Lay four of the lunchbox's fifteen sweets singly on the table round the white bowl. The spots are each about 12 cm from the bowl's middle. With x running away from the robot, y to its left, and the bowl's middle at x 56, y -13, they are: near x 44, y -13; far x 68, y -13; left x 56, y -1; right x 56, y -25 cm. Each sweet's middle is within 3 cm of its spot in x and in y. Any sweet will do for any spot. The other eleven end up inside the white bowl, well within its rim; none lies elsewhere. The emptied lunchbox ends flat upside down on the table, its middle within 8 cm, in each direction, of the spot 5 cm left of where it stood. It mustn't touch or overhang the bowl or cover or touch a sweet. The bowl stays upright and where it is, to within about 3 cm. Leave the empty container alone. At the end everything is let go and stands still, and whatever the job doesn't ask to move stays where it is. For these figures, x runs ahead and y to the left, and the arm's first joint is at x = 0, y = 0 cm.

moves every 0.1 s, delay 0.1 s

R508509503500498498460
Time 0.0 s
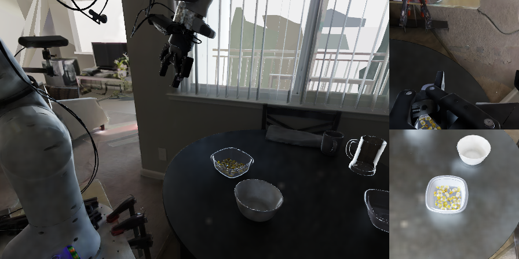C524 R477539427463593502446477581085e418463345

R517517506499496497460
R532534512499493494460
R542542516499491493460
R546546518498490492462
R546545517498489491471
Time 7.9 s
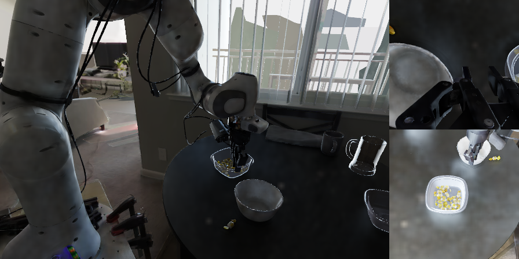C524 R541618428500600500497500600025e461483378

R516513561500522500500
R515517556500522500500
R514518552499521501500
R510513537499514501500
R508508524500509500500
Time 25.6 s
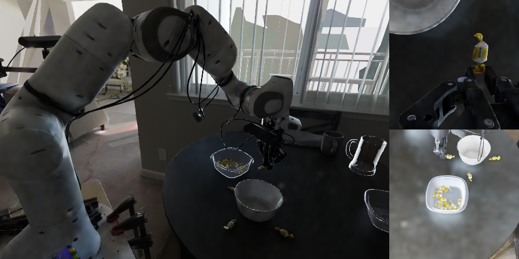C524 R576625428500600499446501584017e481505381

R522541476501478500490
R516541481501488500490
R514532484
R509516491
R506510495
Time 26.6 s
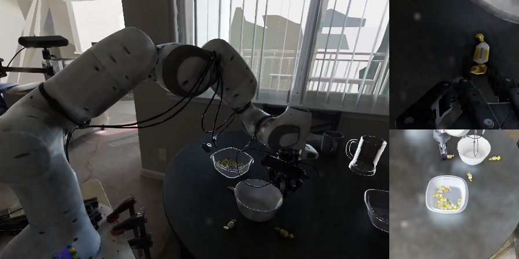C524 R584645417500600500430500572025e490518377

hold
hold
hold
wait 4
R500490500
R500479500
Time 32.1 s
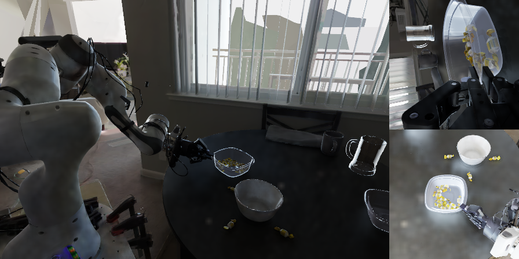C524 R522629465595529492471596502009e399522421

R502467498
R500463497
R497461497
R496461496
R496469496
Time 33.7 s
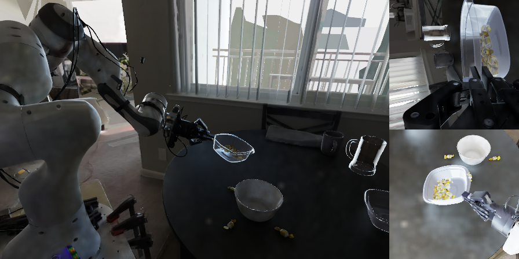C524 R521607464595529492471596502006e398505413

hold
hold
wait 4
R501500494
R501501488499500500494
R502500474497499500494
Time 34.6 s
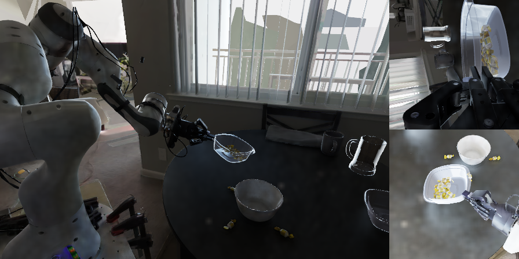C524 R521607462595529492471596501006e397504412

R503498466495499500494
R504495455493499499494
R505493453491499499494
R505490452490499499494
R504487454489499499494
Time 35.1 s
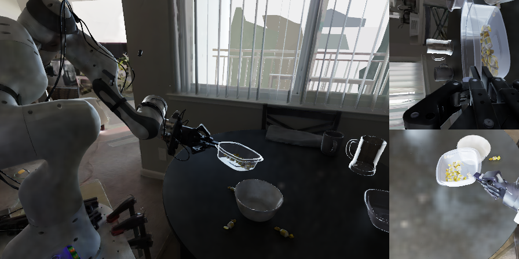C524 R524604439596525489473595486006e395500409

R504485454488498499494
R504486452487498498494
R505487452486498498494
R505487454485498498494
R505495454483498498494
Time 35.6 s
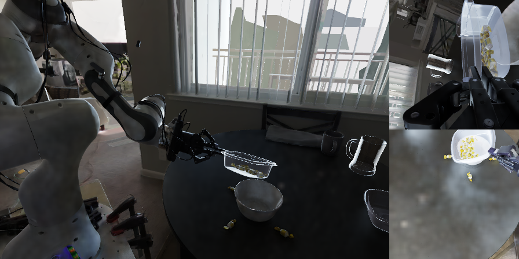C524 R527597413597519486477589461006e393496405

R505502452482498498494
R506505452482498497494
R507504453481498497494
R506500455480497497494
R506497456480497497494
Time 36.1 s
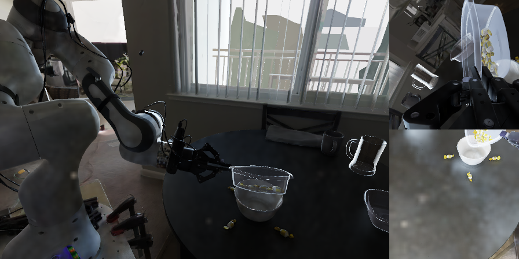C524 R529597390598511485482573434006e392501408

R505498474481498498494
R504501492482499500494
R503504508483499501494
R503505509484499502494
R503506510486499502494
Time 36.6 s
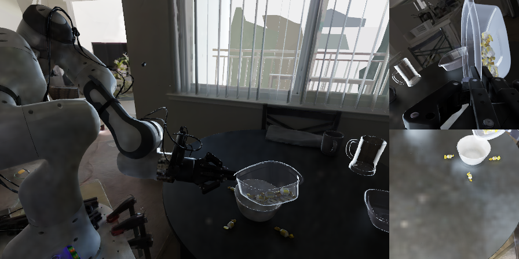C524 R531598383599505487486543411006e391509412

R503506510487500501494
R503506508487500501494e496514505
R502507509488500501494
R502506508488500501494
R502505509488500501494
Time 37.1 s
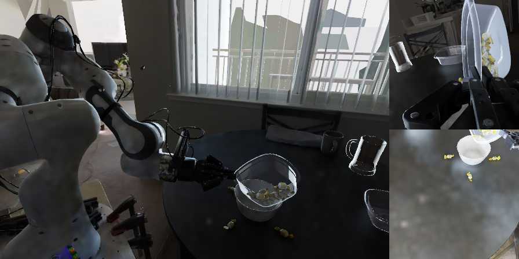C524 R532600387599504487487520403006e389514414

R502505509488499501494
R502506509488499501494
R502507509488500500494
R502508509488500500494
R502509509488500501494
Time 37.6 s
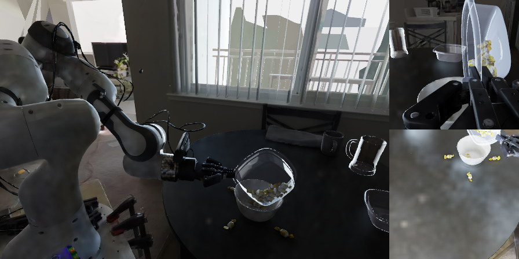C524 R532603393599503489489498401006e388518416

R502509508488500501494e505505504
R502509509488500501494e505505504
R502510508489500500494
R502509508489500501494
R502509508488499500494
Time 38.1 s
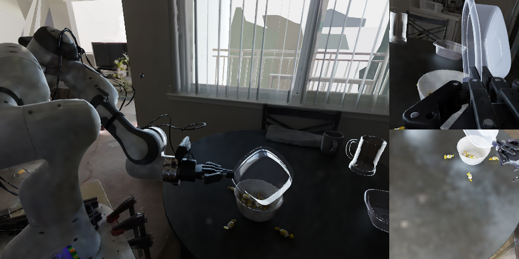C524 R532607397599502490491476404006e389521417

R502507507489500501494
R502506506490500500494
R501504505493500500494
R501504502496500500494
R501503500
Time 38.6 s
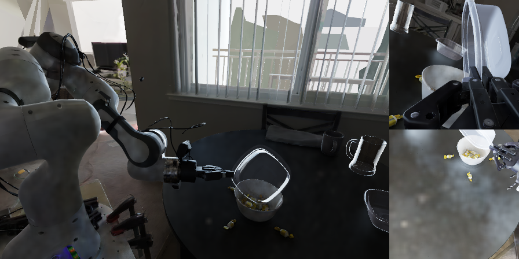C524 R533609400600501491492462408006e388524418

hold
hold
hold
hold
hold
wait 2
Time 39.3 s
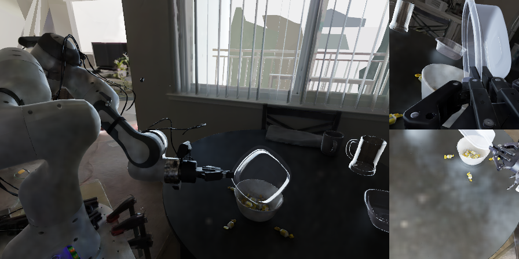C524 R533609400600501490492461408006e389524418

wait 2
R499495503496500501494
R498489507493500503494
R494480520487499505494
R490475529481498507494
R486480542480498508494
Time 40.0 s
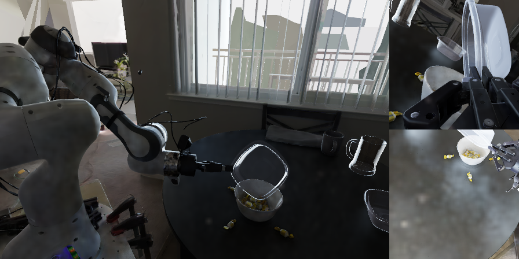C524 R531603408599506492496443418006e388517415

R484486548480498508494e501462482
R484495553480498507494e507470487
R486499551481498507494
R486506551482498507494
R486509552483497506494
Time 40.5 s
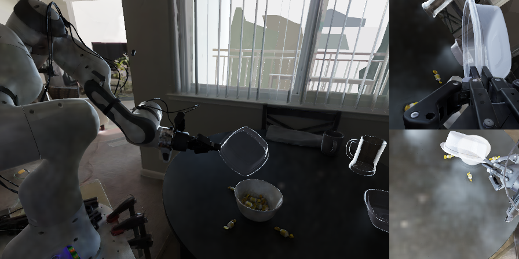C524 R523601436598517493510417444006e389504409

R486514551484497506494
R487517550483496507494
R489522548482496507494e523503511
R489524547482496507494e524507513
R491532542482495507494
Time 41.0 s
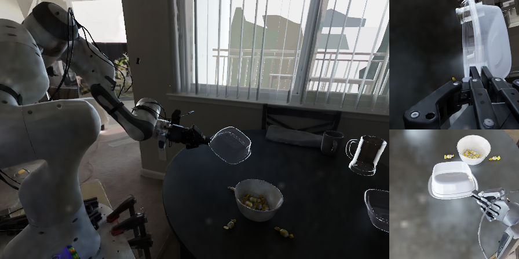C524 R515611462596527494525406476006e396507413

R492537539482494507494
R495543524489497504494
R497543515497501502494
R499529505498502502494
R498517503496502503494
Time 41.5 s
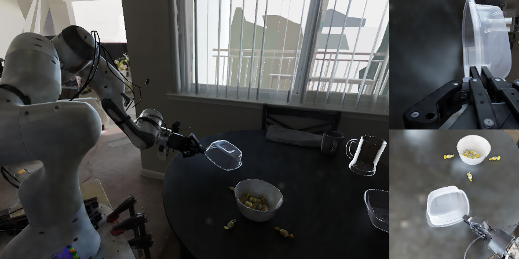C524 R512632474594533493533406494006e403518420

R499506501497502503494
R499507500498502502494
R499507499499501503514e510497501
R499508499501501505505e511495500
R501507500501500507511
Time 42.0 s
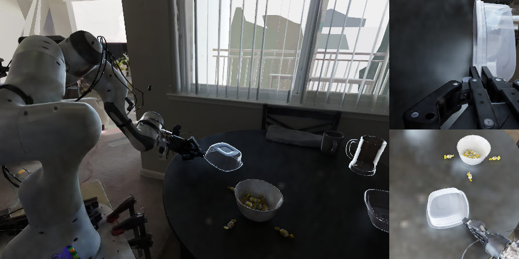C524 R512635474592537489537407496011e406520422

R503505500500499507500
R501505499501500506512
R501505499501500505507
R501502500500500502505
hold
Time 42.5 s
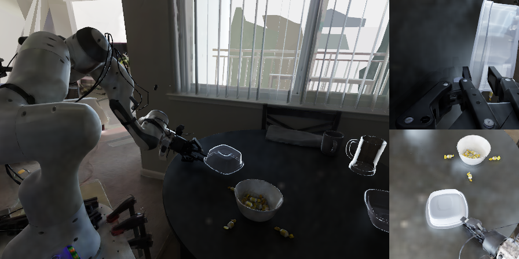C524 R513638474588547490547412495025e411517422

R499498500
R499498501
R500498500
hold
hold
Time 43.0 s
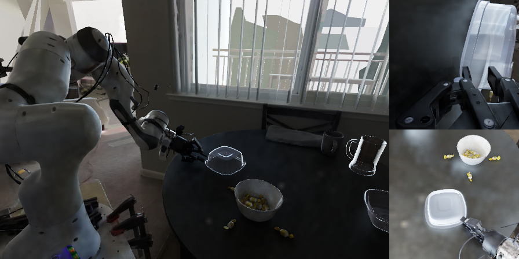C524 R513638474588547490547412495025e411517421

hold
R496500500
R492500501
R484496502
R478492502
R475480502500500500537
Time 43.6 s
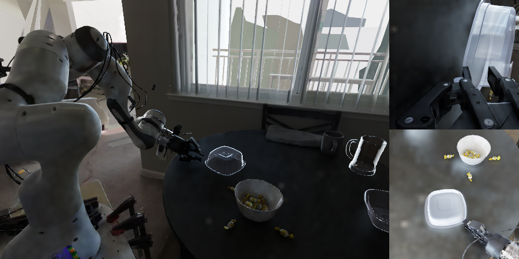C524 R508637475588547490546412495025e409515420

R475471501500501500537
R482464500500501501540
R487463500500500501540
R495473499500500500539
R497482499500500500529
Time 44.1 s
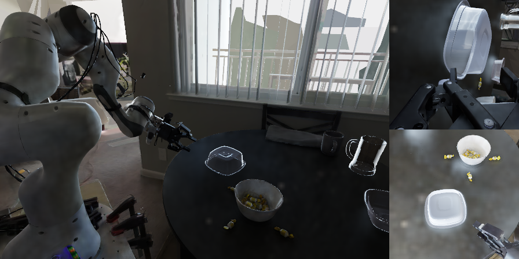C524 R498621476588547490547412495060e405503414

R499495499499500500520
R500499499500500500512
hold
hold
hold
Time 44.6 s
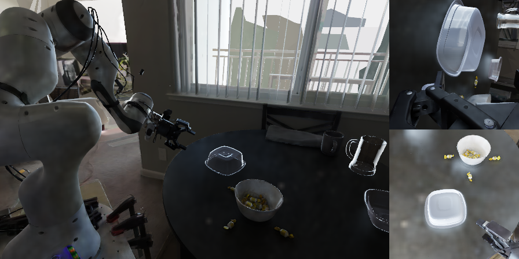C524 R498618476588547490547412495084e405500412

hold
hold
hold
hold
hold
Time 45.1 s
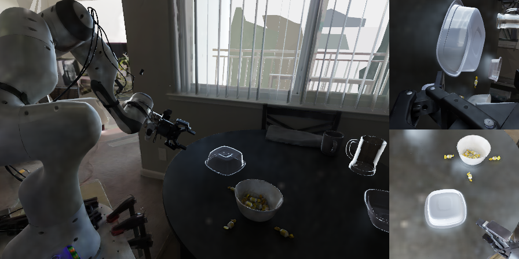C524 R498618476588547490547412495084e405500412

hold
hold
hold
hold
hold
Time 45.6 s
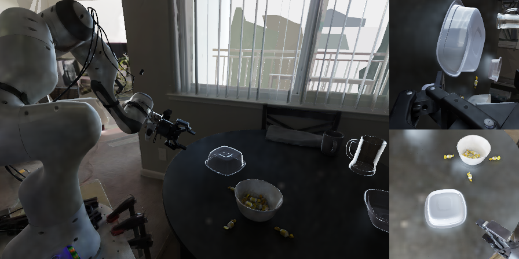C524 R498618476588547490547412495084e405500412

hold
hold
hold
hold
hold
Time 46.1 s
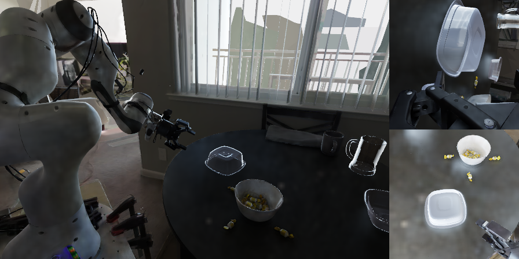C524 R498618476588547490547412495084e405500412

done
